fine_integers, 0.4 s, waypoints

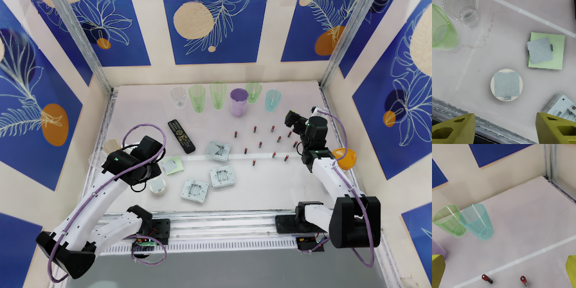R 367 -337 206, 93 -17 -34, -27 -92 -29, 93. L 159 270 195, 39 15 -91, 41 -91 3, 46. Camera -203 24 971, 52 -1 -86, -3 -100 -1
36717,-33700,20565,-24332,6039,-17638,9300,15854,27003,19494,-29413,-6487,-6580,4613

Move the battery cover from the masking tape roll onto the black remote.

36717,-33700,20569,-24331,6039,-17639,9300,14707,25364,4861,-30222,-6847,-2054,4590
